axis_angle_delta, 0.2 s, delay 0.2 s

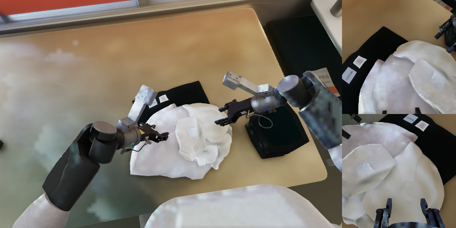R 390 -174 112, 15 58 -80, 83 -51 -22, 51. L 371 56 117, 28 -54 -79, -72 -67 20, 51. Camera 116 58 840, 39 -7 -92, -17 -98 0

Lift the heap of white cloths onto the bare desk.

right position: 0.0 -0.1 0.0; rotation: -0.78 -0.43 0.46 0.2; gripper: 5.1
left position: -0.2 -0.2 -0.1; rotation: -0.06 0.57 -0.82 0.3; gripper: 5.1
